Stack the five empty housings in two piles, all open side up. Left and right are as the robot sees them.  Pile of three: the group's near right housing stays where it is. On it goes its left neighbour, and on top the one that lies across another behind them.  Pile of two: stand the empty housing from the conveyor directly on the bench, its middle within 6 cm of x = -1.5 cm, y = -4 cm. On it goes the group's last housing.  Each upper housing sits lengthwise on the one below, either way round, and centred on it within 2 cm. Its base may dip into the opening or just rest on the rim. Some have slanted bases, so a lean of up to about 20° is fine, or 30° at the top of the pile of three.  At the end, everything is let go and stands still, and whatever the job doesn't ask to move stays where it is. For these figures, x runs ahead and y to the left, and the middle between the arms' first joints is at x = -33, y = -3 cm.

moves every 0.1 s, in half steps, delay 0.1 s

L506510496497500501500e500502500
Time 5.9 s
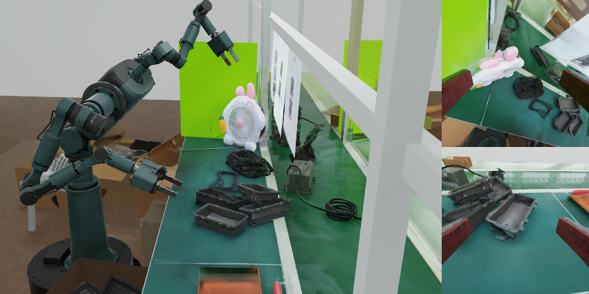C520 R462670610591540489490496401086e332676615 L515596806559581494538466414086e449582759

L526530482494504504500e504506501
L544566463486508510500e506514500
L556600442477510515500e509518499
L558626419470510519500e509524499
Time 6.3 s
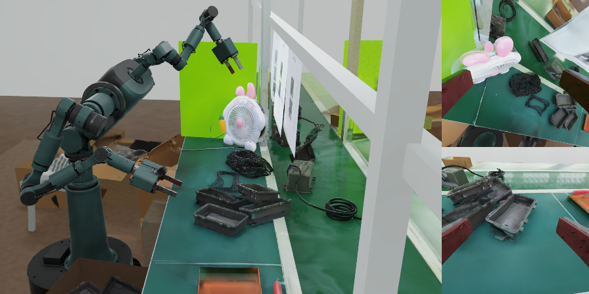C520 R462670610591540489490496401086e332676615 L521608800553584485538461416086e450585759

L549644397462508522500e508526496
L536652379457506525500e506526496
L521644367452502525500e506526496
L504632361452498525500e504524495
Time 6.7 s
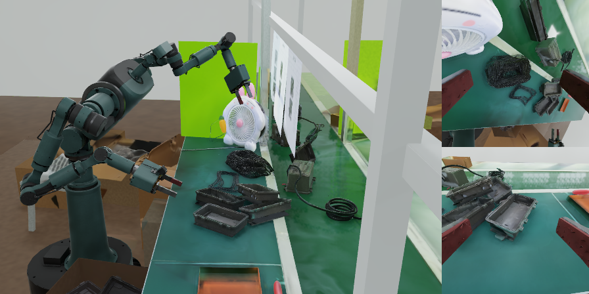C520 R462670610591540489490496401086e332676615 L530640776536583458543445429086e451590758

L493608369455496524500e501520496
L487582386460494522500e503514499
L489552413468492516500e503510499
L495526449481496510500e502506501
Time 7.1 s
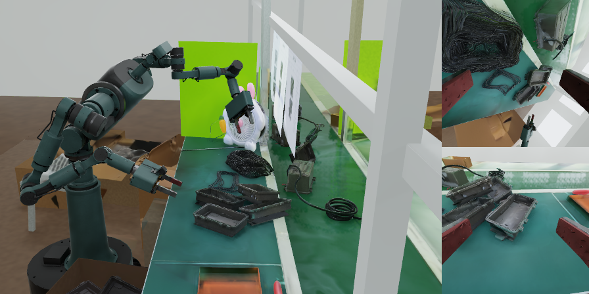C520 R462670610591540489490496401086e332676615 L527662750523572434557435450086e452594757

L501506481493498502500e502502501
L507494498
L506492500
L506494500
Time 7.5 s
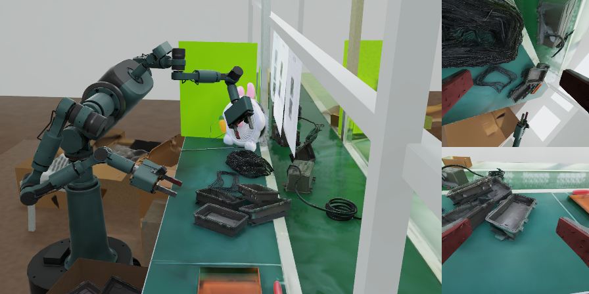C520 R462670610591540489490496401086e332676615 L526665746522569431560434454086e452595757

L506494500
L504494500
L504496500
L503498499
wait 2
L504500500e503500503
L515502495498502493500e505500504
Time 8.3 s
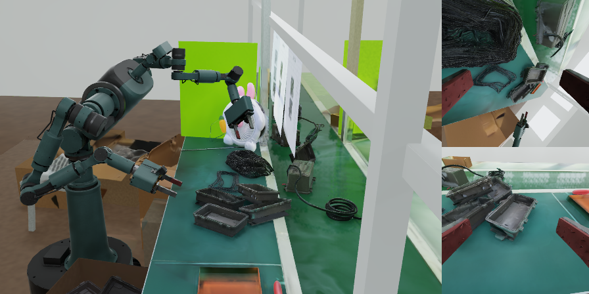C520 R462670610591540489490496401086e332676615 L527665745523568431560434455086e452595757

L528506487497502486500e507500505
L541510481494498481500e508498507
L553510477493496474500e512498509
L565508475494496470500e513498511
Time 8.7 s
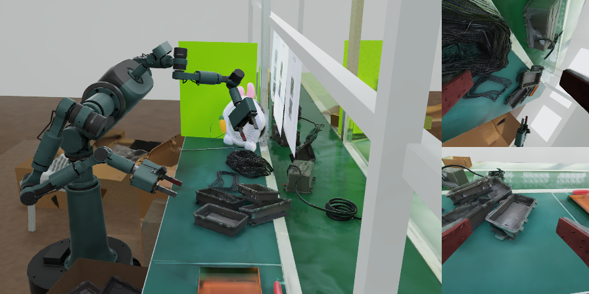C520 R462670610591540489490496401086e332676615 L534666742531563429550425456086e454595758

L574506474493492468500e516498514
L579504478493486466500e518496515
L583502482495482466500e518496515
L585500489497478467500e519496518
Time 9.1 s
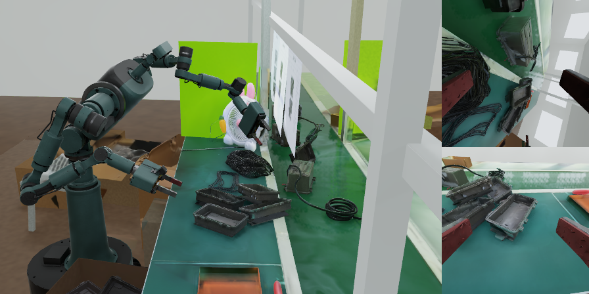C520 R462670610591540489490496401086e332676615 L551667736551549429532413463086e457594761

L585500500500472470500e518496520
L582502509501468475500e520494520
L577504518503464480500e521494523
L566510524506462489500e520494522
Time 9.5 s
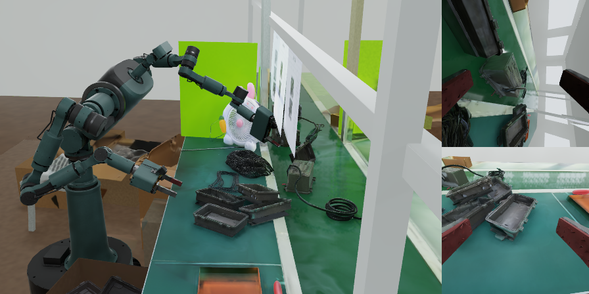C520 R462670610591540489490496401086e332676615 L569667736574535443518408467086e462593766

L555516531508464496500e520494522
L545522534508466503500e521494525
L533526531507468509500e519494524
L521530529507472515500e517494523
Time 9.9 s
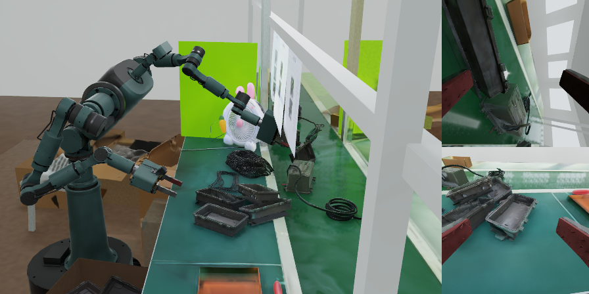C520 R462670610591540489490496401086e332676615 L581670743587536467525409466086e466592771

L511530521506476519500e516494521
L501530513505480521500e514494520
L495526509503486520500e512494519
L493522506501490520500e511496517
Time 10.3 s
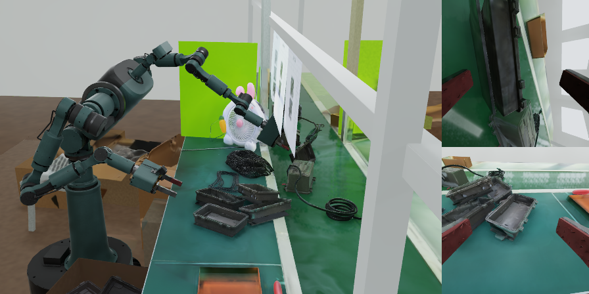C520 R462670610591540489490496401086e332676615 L583677747585550484543416467086e469591775

L494518500501494515500e508498514
L492512499500496511500e505500508
L494508498499498508500e504498506
Le503500503
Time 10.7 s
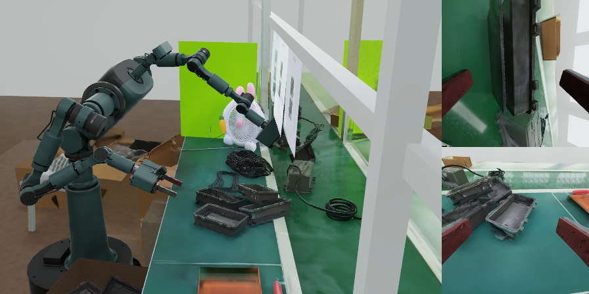C520 R462670610591540489490496401086e332676615 L582680747580558488553421469086e471590778

hold
hold
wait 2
L508508501
L517516500
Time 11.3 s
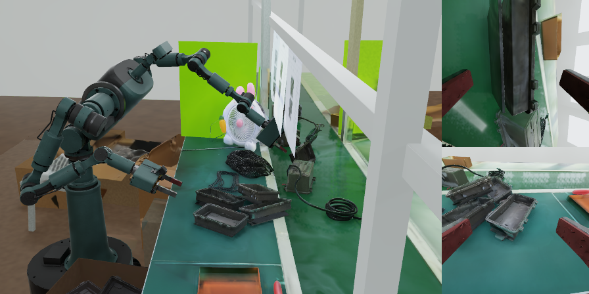C520 R462670610591540489490496401086e332676615 L582680747580559488553421469086e472590779

L515516499
L515518499
L519520501
L515518501500498500500
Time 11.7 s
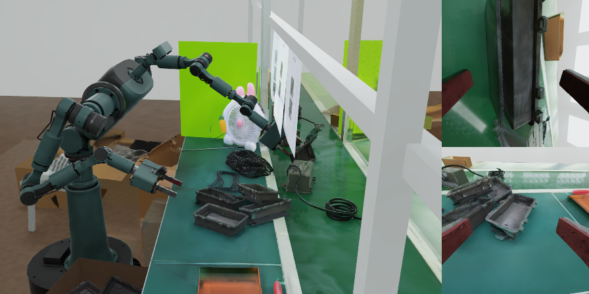C520 R462670610591540489490496401086e332676615 L586683746580559487554421470086e474596780

L515516499
L518516496
L513514500
L511512500500500500492
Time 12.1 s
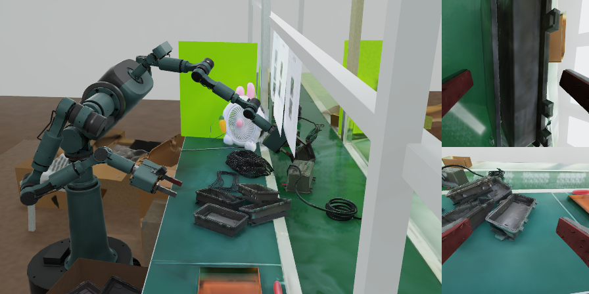C520 R462670610591540489490496401086e332676615 L590686746580559488554421470086e475603781

L514512497500500500492
L506510500500500500460
L499506502500500500460
L500500500500500500460
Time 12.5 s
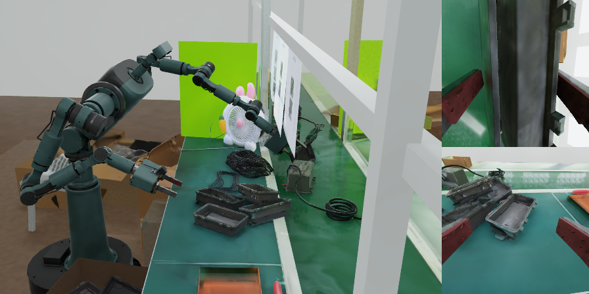C520 R462670610591540489490496401086e332676615 L592688745580559488553421470062e476607782

L500500500500500500460
L500500500500500500460
L500500500500500500460
L496492500
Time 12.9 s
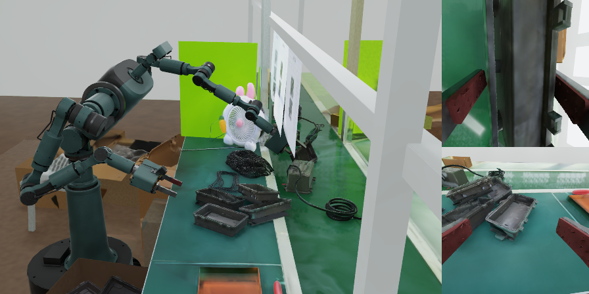C520 R462670610591540489490496401086e332676615 L592688745580558488553421470059e476606782

L490484503
L485472507500500500460
L480468508500500500460
L476468508500500500460
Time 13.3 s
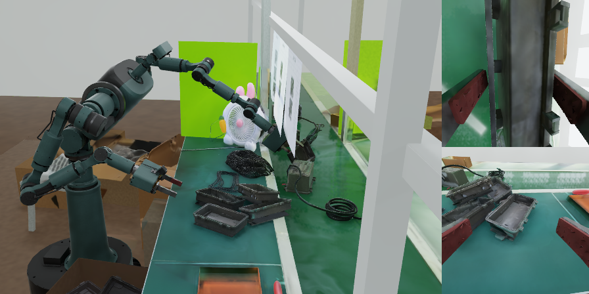C520 R462670610591540489490496401086e332676615 L588686748579560489555422470056e475600781

L476470508501500498460
L487482506
L498492499
hold
